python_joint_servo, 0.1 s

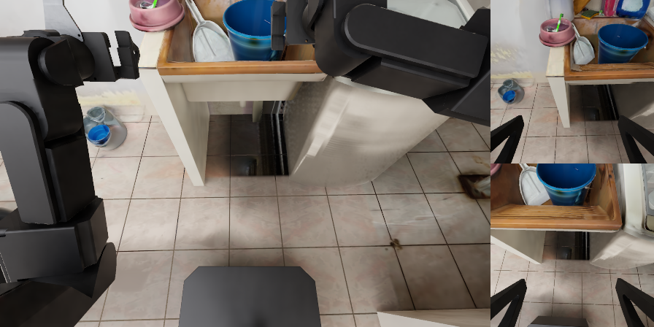R joints -69 24 78 -108 -40 -74 78, 633 -87 499, 71 4 -71, 6 -100 0, 93. L joints 20 -15 3 121 14 5 -78, 583 272 500, 88 0 -48, 0 -100 -1, 100. Torso joints 14. Base. Camera 216 24 742, 49 0 -87, 0 -100 0
right.servo_j([-1.204, 0.426, 1.356, -1.880, -0.704, -1.294, 1.369])
right.gripper.move(0.093)
left.servo_j([0.345, -0.270, 0.047, 2.103, 0.251, 0.092, -1.368])
left.gripper.move(0.100)
torso.move(0.014)
base.move(0.000, 0.000, 0.000)

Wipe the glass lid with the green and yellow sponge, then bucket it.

left.gripper.move(0.099)
base.move(0.010, -0.003, 0.008)
